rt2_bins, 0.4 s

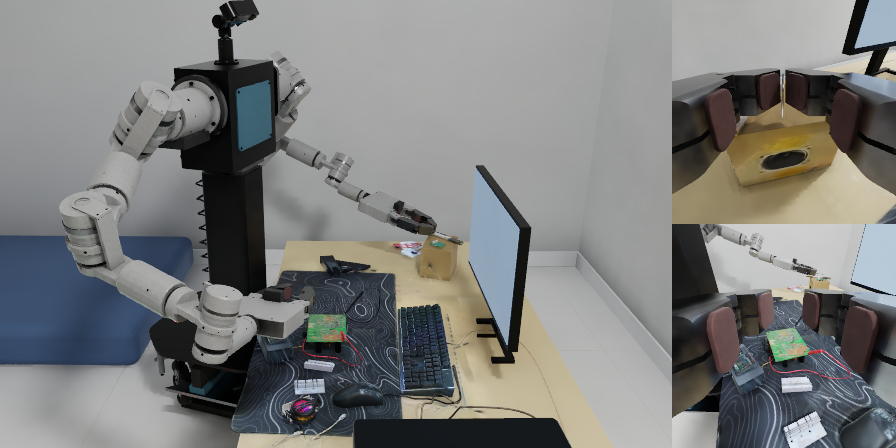R 364 -359 259, -3 98 -19, 100 2 -4, 40. L 535 469 149, 95 -22 -24, -23 -97 -2, 13. Camera 940 -1678 962, -32 88 -34, 94 34 0

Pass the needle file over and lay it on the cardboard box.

0 128 128 128 128 128 128 154 134 125 122 128 129 126 224
